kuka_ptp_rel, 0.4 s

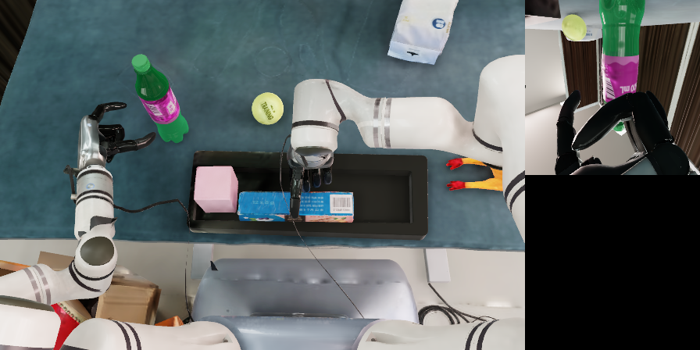R joints 80 -107 48 -76 55 74 -100, 297 5 55, -61 44 -66, 73 -2 -68, 68, tips -20 82 131, -31 140 143, -31 76 88, -43 83 71, -60 84 59. L joints -8 -97 -33 -96 52 64 -4, 441 303 130, 70 -72 -1, 72 70 0, 88, tips 30 73 134, 47 150 141, 41 79 87, 54 83 72, 65 80 56. Camera -18 -7 835, 43 9 -90, 2 -100 -9

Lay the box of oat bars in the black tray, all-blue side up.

R: PTP_REL {A1 0.99, A2 1.45, A3 1.25, A4 0.33, A5 1.82, A6 0.90, A7 -1.33}
R: GRIP(76.0)
R: SET_index({index_x 0.1, index_y 0.9, index_z 0.0})
L: PTP_REL {A1 -1.27, A2 -0.90, A3 -0.42, A4 2.84, A5 -0.13, A6 -0.97, A7 -1.07}
L: GRIP(93.5)
